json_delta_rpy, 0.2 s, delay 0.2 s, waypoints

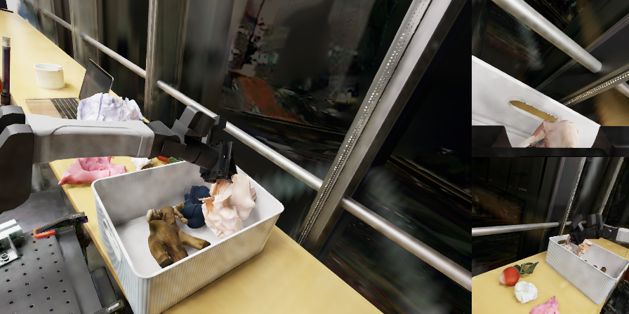R 681 -4 165, 88 -16 -45, 17 -78 60, 30. Camera 281 -387 560, 62 62 -49, 77 -60 22

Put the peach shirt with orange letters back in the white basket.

{"arm": {"position": {"x": -5.2, "y": -2.1, "z": -23.3}, "rotation": {"roll": 0.0, "pitch": 0.1, "yaw": 0.1}, "grip": 0.26}}
